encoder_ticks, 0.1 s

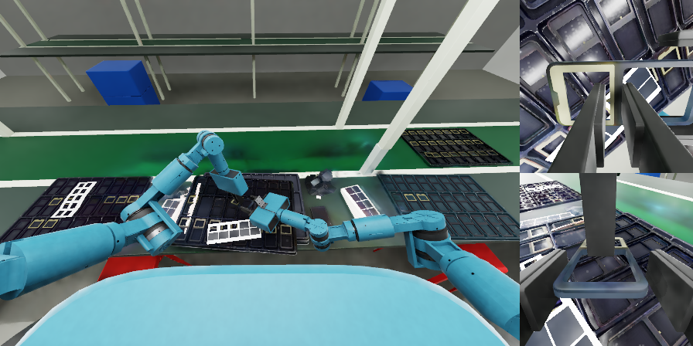R joints 144 -75 -16 94 -27 -34 -89, 454 44 140, 53 76 -38, 82 -58 0, 57. L joints -129 -101 133 -78 -41 106 -21, 474 84 134, -20 -30 -93, -54 -76 36, 11. Torso joints 417. Base. Head 0 48. Camera 63 2 770, 66 -1 -75, -1 -100 0
3685,1196,1869,3119,1740,1664,1038,57,585,894,3564,1158,1580,3252,1803,11,417,0,0,2048,2048,2594

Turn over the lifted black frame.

3681,1196,1873,3119,1737,1667,1037,42,580,902,3577,1158,1566,3242,1793,6,417,0,0,2048,2048,2593
